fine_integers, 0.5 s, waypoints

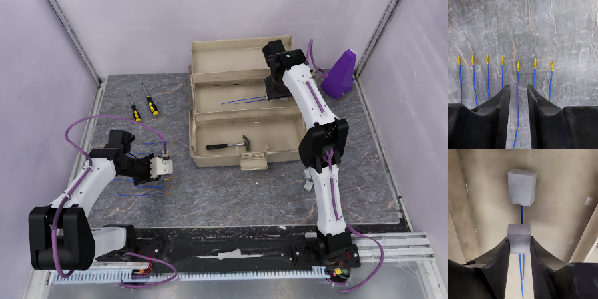R 511 -152 165, 39 -18 -90, -92 -15 -37, 24. L 230 234 81, 22 -59 -78, -97 -9 -20, 18. Camera -166 -18 943, 50 3 -86, 2 -100 -2
51112,-15219,16483,-22012,19595,-6384,2400,23040,23417,8099,19453,-19021,8668,1811

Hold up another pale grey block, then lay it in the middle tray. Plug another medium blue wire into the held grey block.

51186,-15690,15732,-22057,19904,-6377,0,20232,24564,6378,19198,-19156,7643,1682
